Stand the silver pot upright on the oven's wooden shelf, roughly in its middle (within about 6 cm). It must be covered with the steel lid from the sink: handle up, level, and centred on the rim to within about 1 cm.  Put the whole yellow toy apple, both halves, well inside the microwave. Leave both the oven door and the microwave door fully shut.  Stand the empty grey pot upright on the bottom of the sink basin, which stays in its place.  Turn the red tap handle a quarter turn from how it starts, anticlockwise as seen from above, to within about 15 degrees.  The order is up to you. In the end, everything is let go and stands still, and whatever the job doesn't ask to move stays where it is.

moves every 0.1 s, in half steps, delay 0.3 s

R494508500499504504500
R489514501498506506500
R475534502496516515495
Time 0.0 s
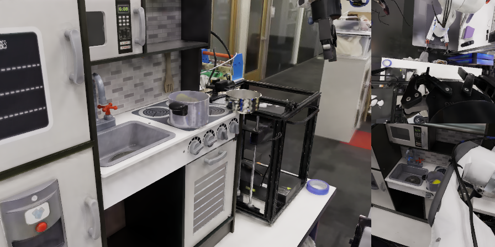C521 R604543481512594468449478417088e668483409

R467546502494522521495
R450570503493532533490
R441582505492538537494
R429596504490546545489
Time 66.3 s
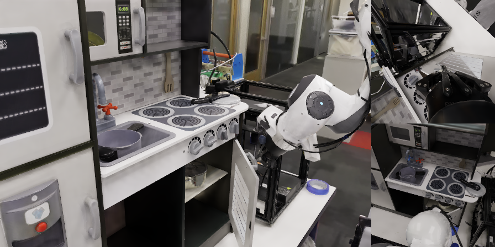C521 R560621491479573565497566425000e638487419

R418500512509498504500
R447500513508498502500
R466498510
R489498503
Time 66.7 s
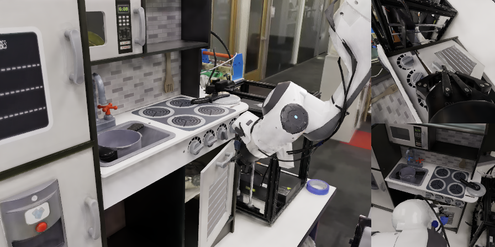C521 R540621489475567570497572431000e626491417

hold
hold
hold
R499500502
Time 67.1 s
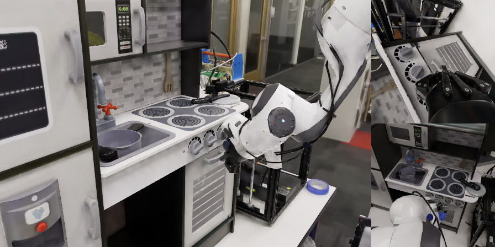C521 R534621491474565572497574432000e621494416

R497500503
R494498507
R492500508
R492500506
R500500500
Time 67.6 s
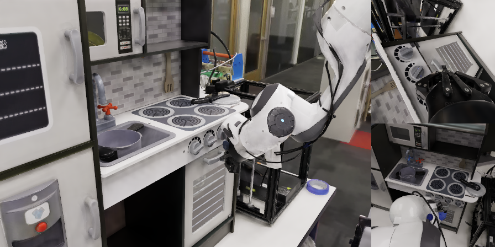C521 R534621491474565572497574432000e621494416

hold
R502498499
R501498498
R507494489500500500514
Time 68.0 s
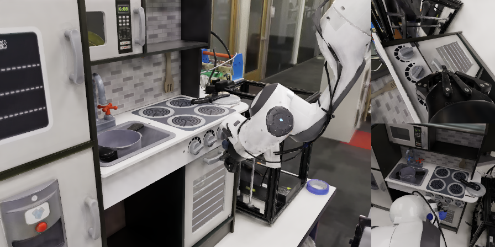C521 R533621491474565572497574432000e620494416

R514486479
R532468455500500500524
R543452437500500500515
R552442429502502501540
R551442433502502499537
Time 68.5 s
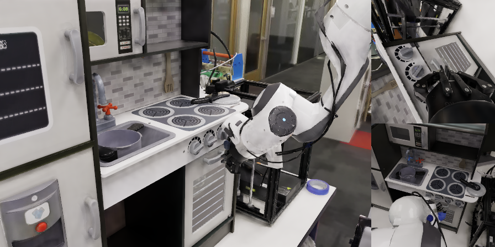C521 R535619488474565571497573432013e624493416

R537460454501500498539
R524474471500500500530
R510492492500502500521
R505498497500502500511
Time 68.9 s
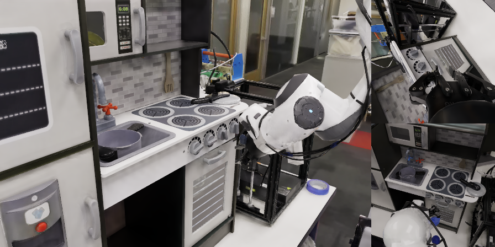C521 R544609475474565572497574432044e640486414

hold
hold
hold
hold
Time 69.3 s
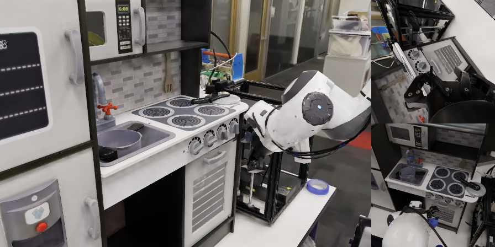C521 R546607473474565572496573432070e646485414

hold
hold
hold
hold
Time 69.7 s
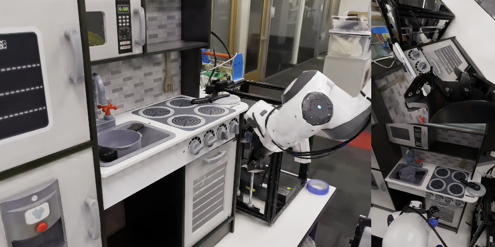C521 R546607473474565572496573432069e646485414

hold
hold
hold
hold
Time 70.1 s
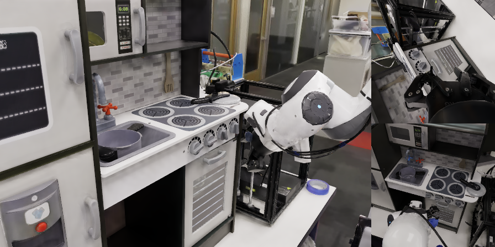C521 R546607473474565572496573432069e646485414

hold
hold
hold
hold
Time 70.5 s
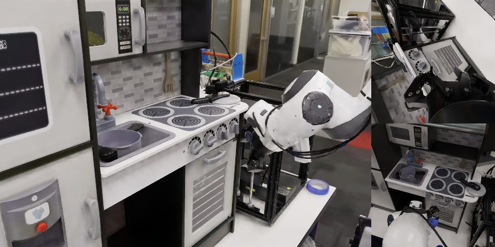C521 R546607473474565572496573432069e646485414

done
